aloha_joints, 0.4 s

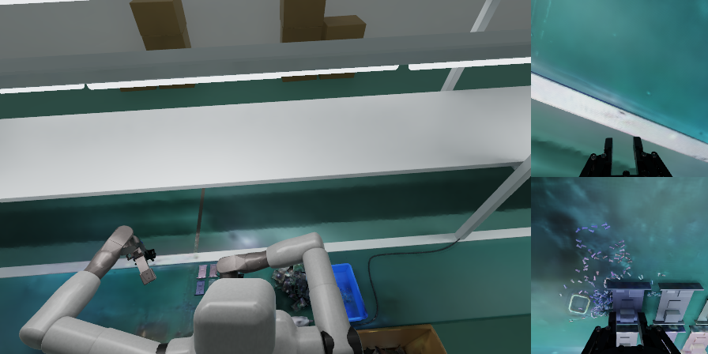R joints 83 0 -113 -87 -18 2 68, 354 75 18, 23 0 -97, 1 100 0, 25. L joints -112 71 127 -87 22 -41 -58, 434 454 114, 15 9 -98, -49 87 0, 24. Camera -121 -63 1201, 68 -3 -73, -7 -100 -3
[-1.957, 1.245, 2.217, -1.527, 0.390, -0.724, -1.006, 0.34, 1.452, 0.006, -1.979, -1.514, -0.312, 0.035, 1.183, 0.35]

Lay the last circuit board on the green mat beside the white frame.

[-1.957, 1.245, 2.217, -1.527, 0.390, -0.724, -1.006, 0.34, 1.520, 0.037, -1.936, -1.567, -0.262, 0.026, 1.228, 0.34]
